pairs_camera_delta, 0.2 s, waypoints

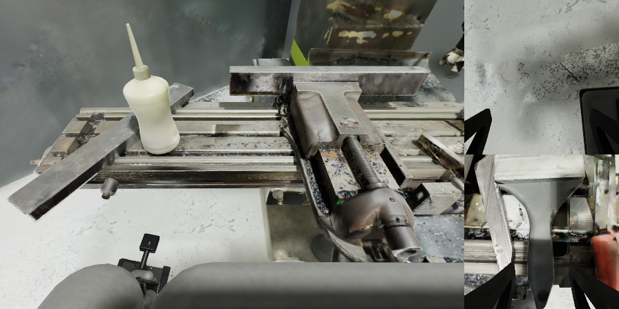R 723 -15 447, -4 21 98, 100 -2 5, 49. L -251 342 670, -17 26 95, 97 23 10, 89. Base. Camera 362, 1 -69 -72

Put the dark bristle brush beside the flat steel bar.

R: position x=-3 y=+7 z=+25 rotation rx=-0.4 ry=-0.2 rz=+0.1 grip=+1 | L: rotation rx=-0.1 ry=+0.0 rz=+0.0 | base forward=+0 left=+0 turn_left=+0.0
